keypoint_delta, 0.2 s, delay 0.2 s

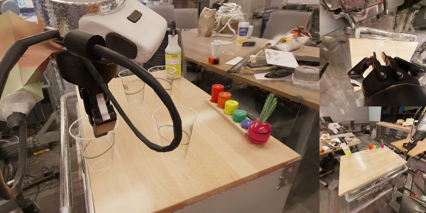R -111 191 306, -15 94 31, -44 -35 83, 27. Camera 334, -2 47 88, 100 3 0

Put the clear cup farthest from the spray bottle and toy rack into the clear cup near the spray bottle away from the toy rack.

R493543518490494511507509479
